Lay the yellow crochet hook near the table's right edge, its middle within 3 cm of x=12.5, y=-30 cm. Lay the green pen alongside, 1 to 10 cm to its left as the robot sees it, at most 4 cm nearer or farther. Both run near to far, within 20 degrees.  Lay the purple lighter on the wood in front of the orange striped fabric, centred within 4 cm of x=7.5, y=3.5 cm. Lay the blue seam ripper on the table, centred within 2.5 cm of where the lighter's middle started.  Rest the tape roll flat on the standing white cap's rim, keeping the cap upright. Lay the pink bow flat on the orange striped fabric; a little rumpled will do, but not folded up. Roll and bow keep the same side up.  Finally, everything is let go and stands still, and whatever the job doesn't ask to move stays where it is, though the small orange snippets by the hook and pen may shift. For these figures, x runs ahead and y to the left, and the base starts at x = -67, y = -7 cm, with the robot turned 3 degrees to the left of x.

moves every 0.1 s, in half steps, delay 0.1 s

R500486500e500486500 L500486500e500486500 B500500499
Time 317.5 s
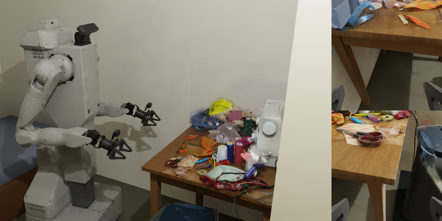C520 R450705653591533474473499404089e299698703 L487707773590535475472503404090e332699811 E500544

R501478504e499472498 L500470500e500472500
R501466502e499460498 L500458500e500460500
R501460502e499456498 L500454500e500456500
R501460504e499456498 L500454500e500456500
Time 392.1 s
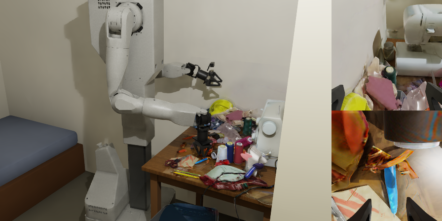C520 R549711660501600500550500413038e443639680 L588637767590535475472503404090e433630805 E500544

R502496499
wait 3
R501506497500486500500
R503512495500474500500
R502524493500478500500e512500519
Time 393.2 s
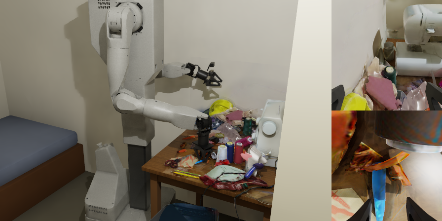C520 R550716659500600500561500421038e446639683 L588637767590535475472503404090e433630805 E500544

R501508502500500500462e508498525
R499506503500500500462e505498524
R499502509502502499476
R499502517504500501490
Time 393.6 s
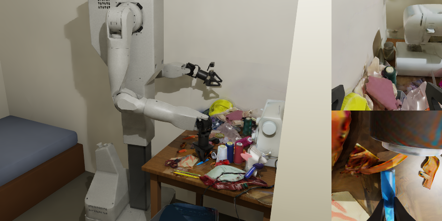C520 R551717657502600499560498420011e447639685 L588637767590535475472503404090e433630805 E500544

R497502509503500501490
R497500505501500502490
R497478505
R497456505
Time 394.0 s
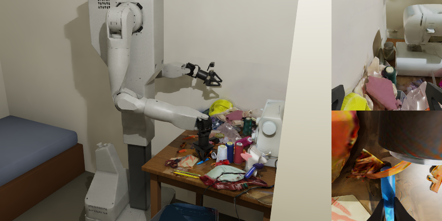C520 R550717659500600500561500420011e447639685 L588637767590535475472503404090e433630805 E500544

R500464500
R501484489e498498507
R499498490e501498510
hold
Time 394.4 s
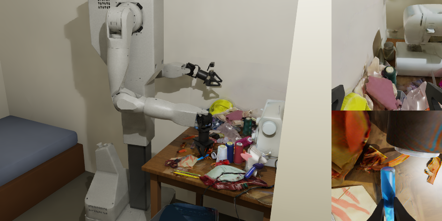C520 R550711657501600499560499420011e446639685 L588637767590535475472503404090e433630805 E500544

R500500508
R500500506
hold
hold
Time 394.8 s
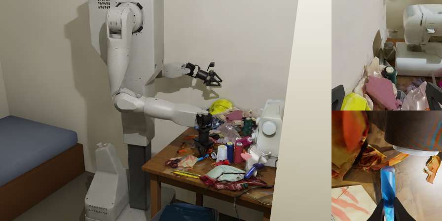C520 R551712659501600499561499420011e446639686 L588637767590535475472503404090e433630805 E500544

hold
R499498471499486498490
R501498443501474497490
R498498446498482501490
R499494435496486501490
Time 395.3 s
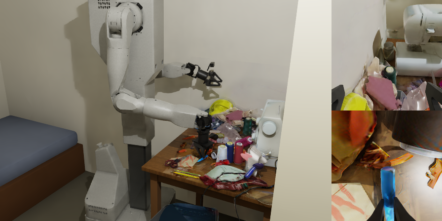C520 R549713653501600501570500429011e446639681 L588637767590535475472503404090e433630805 E500544

R502492447497482499490
R505494456499482498490
R502496466498490501490
R500504473498492501491
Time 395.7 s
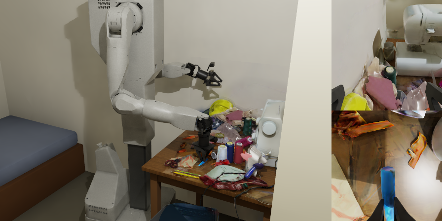C520 R550713646501600501577500436011e446638675 L588637767590535475472503404090e433630805 E500544

R504508480499492498491
R504510484
R501508483498496501491
R503506482
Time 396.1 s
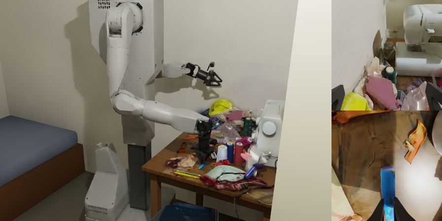C520 R550715644501600501579500439011e447638673 L588637767590535475472503404090e433630805 E500544

R504506486
R504508492
R503506497
R503502497500498500517
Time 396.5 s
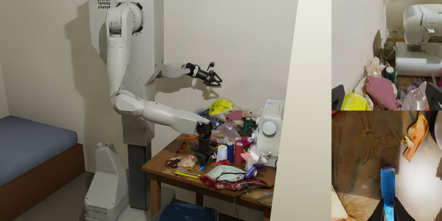C520 R550717642501600500580499440011e448638672 L588637767590535475472503404090e433630805 E500544

R503500495500498500517
R501500496499500498514
R501498497
R501496497
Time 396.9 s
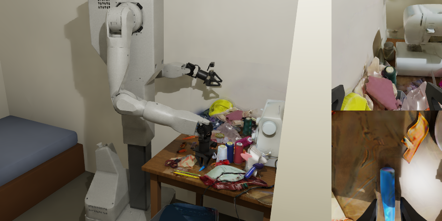C520 R550718642501600500580499440025e448637672 L588637767590535475472503404090e433630805 E500544

R501496497
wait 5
R500474500
R500448500
R497430509500490500500
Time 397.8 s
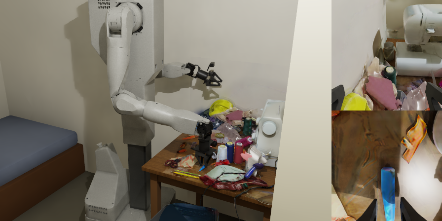C520 R550713643501600502580500440025e447637671 L588637767590535475472503404090e433630805 E500544

R493428517498480501500
R483426539498460501540
R477422553497446499540
R474420558497440499540e453482437
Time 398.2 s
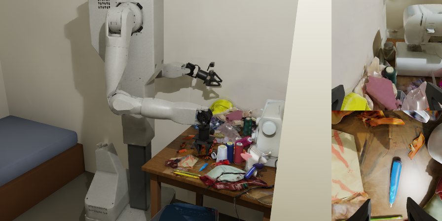C520 R548698651501600501593499462058e441636666 L588637767590535475472503404090e433630805 E500544

R473420556498442501532e463478428
R472416551498440501520
R479412546497442499508
R481414554497442499500
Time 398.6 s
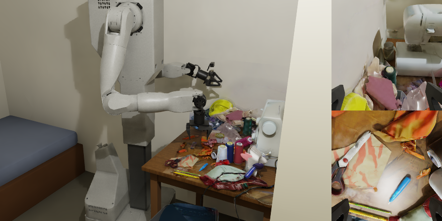C520 R543682664500600501600500504089e435633655 L588637767590535475472503404090e433630805 E500544

R480416563499440498500e506468419
R483414560499442496500e518462409
R481408548495438497500e529458405
R489416531495448497500
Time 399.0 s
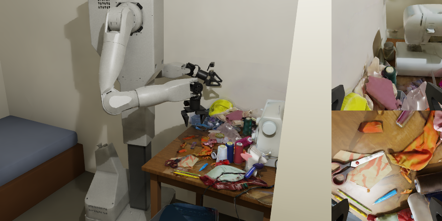C520 R537667679499600502589500546089e437629643 L588637767590535475472503404090e433630806 E500544

R496430528497460497500
R496452528499470498500e540460433
R494466514497478499500e536460439
R511474488496492495500
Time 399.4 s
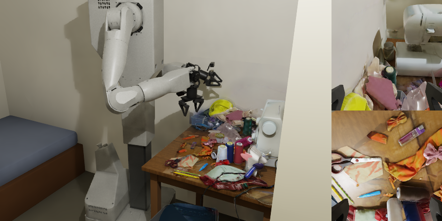C520 R534658686499600502576499566089e443623632 L588637767590535475472503404090e433630806 E500544

R510486491
hold
R495500506
hold
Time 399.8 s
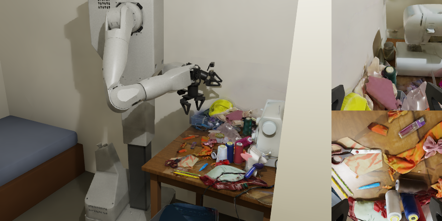C520 R536656684501600500575499566089e445621628 L588637767590535475472503404090e433630806 E500544

hold
hold
hold
hold
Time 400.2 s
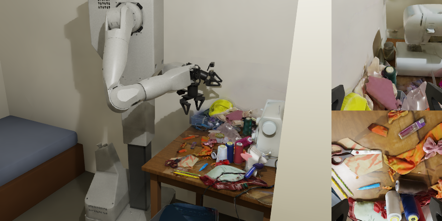C520 R536656684501600501575499566089e444621628 L588637767590535475472503404090e433630806 E500544

hold
hold
hold
hold
